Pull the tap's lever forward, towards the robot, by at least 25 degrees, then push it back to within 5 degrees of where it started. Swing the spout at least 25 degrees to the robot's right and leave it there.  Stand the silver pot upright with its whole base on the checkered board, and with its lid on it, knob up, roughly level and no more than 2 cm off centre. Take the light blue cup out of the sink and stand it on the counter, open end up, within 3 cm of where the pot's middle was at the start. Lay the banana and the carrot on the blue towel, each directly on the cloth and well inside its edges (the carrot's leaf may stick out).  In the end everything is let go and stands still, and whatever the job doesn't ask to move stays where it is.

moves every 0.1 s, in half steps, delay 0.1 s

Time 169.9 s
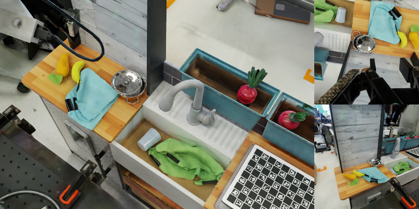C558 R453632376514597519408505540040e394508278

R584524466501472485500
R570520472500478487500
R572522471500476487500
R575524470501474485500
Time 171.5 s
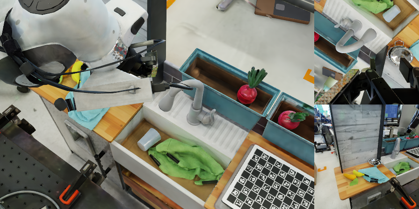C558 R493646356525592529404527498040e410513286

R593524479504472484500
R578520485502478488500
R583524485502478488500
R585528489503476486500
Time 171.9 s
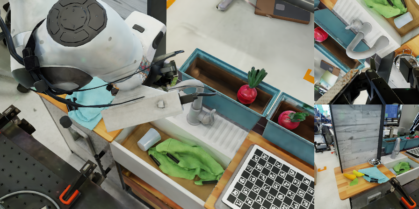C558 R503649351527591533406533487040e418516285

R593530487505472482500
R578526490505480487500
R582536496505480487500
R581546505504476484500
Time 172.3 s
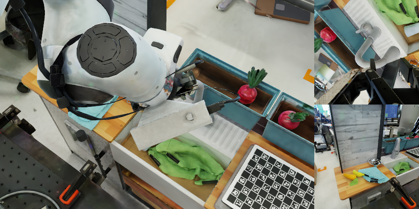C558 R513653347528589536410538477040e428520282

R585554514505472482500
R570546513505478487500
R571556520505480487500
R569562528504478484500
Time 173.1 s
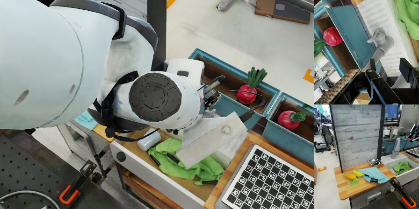C558 R528669350529585544422547460040e450538275

R553560540503482486500
R550558538505484487500
R541540529504488488500
R539534525503490490500
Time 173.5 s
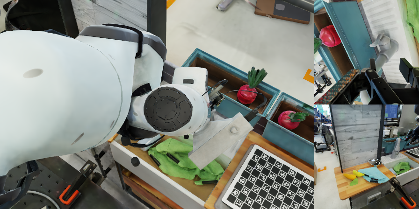C558 R532678354529584547427551454040e457547274

R535526523503492490500
R534520521503492490500
R530520521502492492500
R526518519502492492500
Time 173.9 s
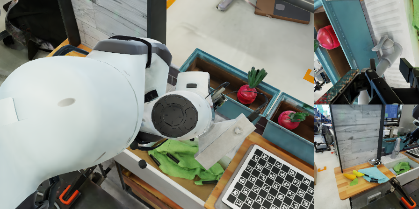C558 R535683356529582549430553452040e460554274

R525516516502492492500
R525516518502494492500
R525516518502494492500
R522512514501494494500
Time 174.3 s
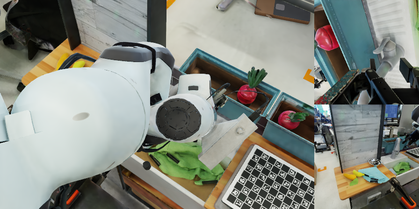C558 R536685358529582550432554450040e462557274

R521508511501496494500
R518502509501498494500
R516500509500498496500
R514498508500498496500
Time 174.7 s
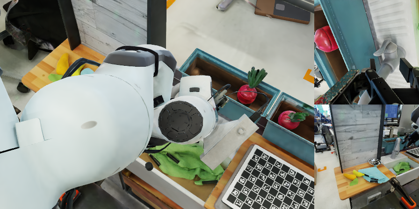C558 R537687358529581550433555450040e463559274

R514498508498498495500
R511498506
R507500504
R504504500
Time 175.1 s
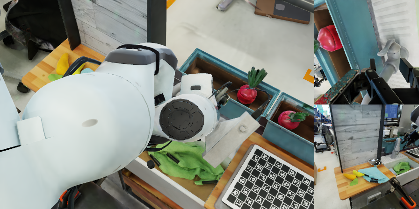C558 R538686359530581551434556449040e463560274

R502504496
R503504495
R500500496
hold
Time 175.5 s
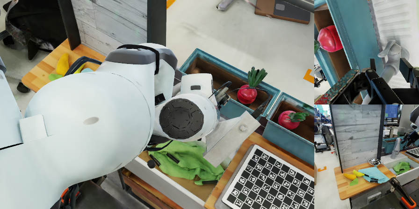C558 R539687359530581550435556449040e463560275

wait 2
R503516511
R510534524
R514550533
R518562539
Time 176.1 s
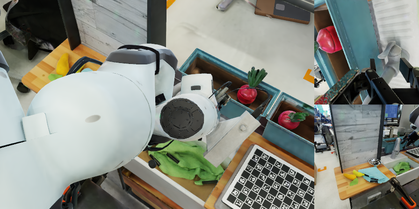C558 R539688360531581550436556448040e463562276

R520558535
R521550529
R519532519
R514518512505504503500
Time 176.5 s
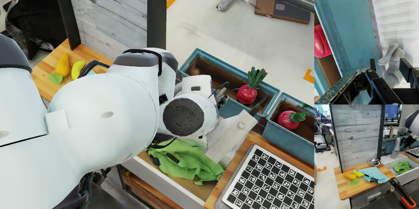C558 R541696365531581549437556447040e465569281

R510506507504504505500
R507502504504504505500
R497504496504504505487
R490510490504502505487
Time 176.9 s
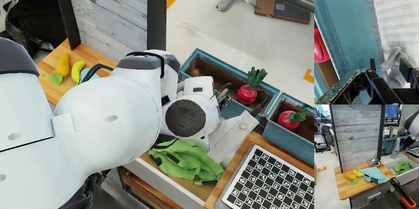C558 R542698366531581550437557447039e465571282

R484514483503502504490
R481514481503502504500
R476512481503502504500
R474510481
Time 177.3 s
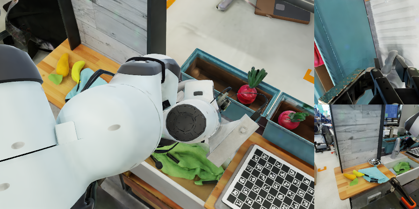C558 R542699364531581550436557447028e466572280

R473508483
R473506483
R475504487
R478502490
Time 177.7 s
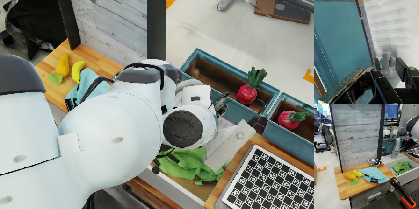C558 R541701361531581549436556448028e466573278

R482500495
R484498496
R485496499
R485496499
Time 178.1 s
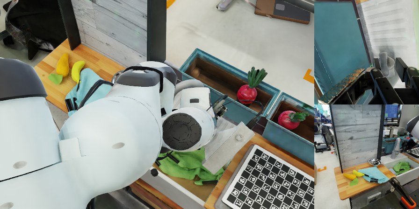C558 R540702361531581549436556448028e466573277

R488496498
R492498498
R495498497
hold
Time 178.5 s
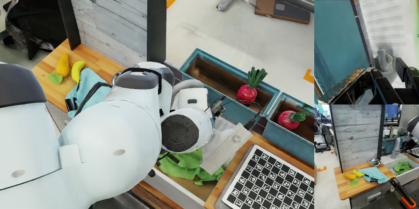C558 R538701360530581550435556449028e467573276

hold
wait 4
R508488506
R511478513
R516470520
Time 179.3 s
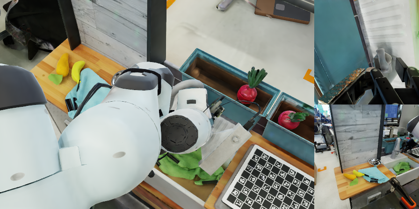C558 R538701360530581551435556449028e466573275

R519466524
R519470524
R518478521
R515486515499504506500
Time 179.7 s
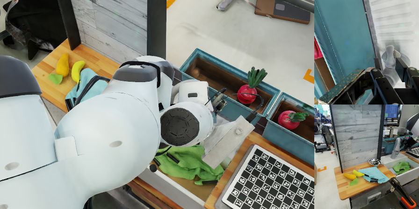C558 R539697363532580551437558448028e466571277

R516490513500504509500
R517492516500504509500
R516492513500504509500
R513494509499504506500
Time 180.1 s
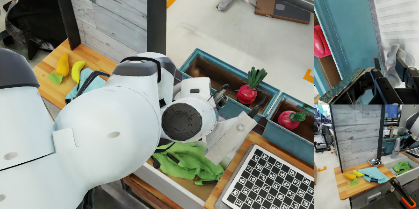C558 R541696365532580551438558448028e466571278

R510496507499504506500
R507496504499504506500
R507496504499504506500
R507496504499506506500
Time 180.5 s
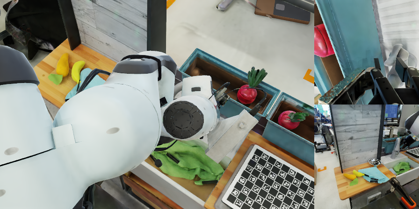C558 R541696366532580551438558448028e465571279

R505496503499504506500
R505496503
R502498501
hold
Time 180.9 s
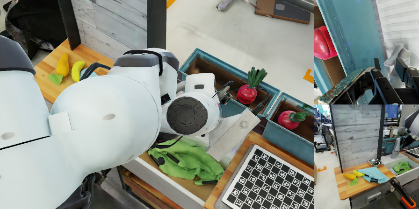C558 R542695366531581550435556449028e465570281

R499502497
R497504496
R496504498
R498504499
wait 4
R489482487
R480460473
R464434462
R452412454
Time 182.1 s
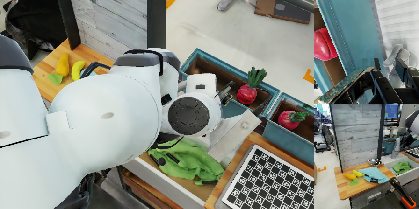C558 R542694365530581550434556449028e464567280

R427390450
R406376447
R385370452
R405402461
